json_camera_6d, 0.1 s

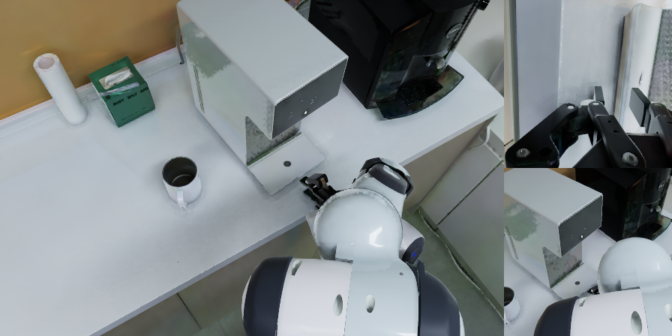R 136 46 1104, -49 -33 81, -32 -79 -51, 29. Camera 1019, 0 -47 -88
{"arm": {"position": [0.136, 0.046, 1.104], "rotation": [-0.811, 0.513, -0.282, -0.324, -0.795, -0.514], "gripper": 0.029}}

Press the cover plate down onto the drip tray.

{"arm": {"position": [0.142, 0.045, 1.085], "rotation": [-0.805, 0.524, -0.279, -0.314, -0.775, -0.549], "gripper": 0.029}}
